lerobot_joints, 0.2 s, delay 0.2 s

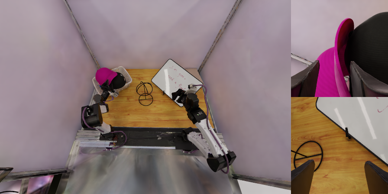R joints 20 40 41 -19 9 28, 274 -219 243, 93 18 -31, 4 -92 -39, 66. L joints 17 88 23 81 40 57, 399 336 230, 89 -40 22, 3 -43 -90, 38. Camera -175 4 953, 51 3 -86, 2 -100 -2
{"right_j1.pos": 20.2, "right_j2.pos": 40.4, "right_j3.pos": 41.0, "right_j4.pos": -19.1, "right_j5.pos": 8.5, "right_j6.pos": 27.7, "right_grip.pos": 77, "left_j1.pos": 16.7, "left_j2.pos": 87.8, "left_j3.pos": 23.1, "left_j4.pos": 81.0, "left_j5.pos": 39.6, "left_j6.pos": 57.3, "left_grip.pos": 45}

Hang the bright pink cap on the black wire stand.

{"right_j1.pos": 28.5, "right_j2.pos": 53.1, "right_j3.pos": 56.3, "right_j4.pos": -26.4, "right_j5.pos": 11.4, "right_j6.pos": 45.7, "right_grip.pos": 50, "left_j1.pos": 13.9, "left_j2.pos": 89.9, "left_j3.pos": 28.0, "left_j4.pos": 76.2, "left_j5.pos": 33.0, "left_j6.pos": 56.7, "left_grip.pos": 44}
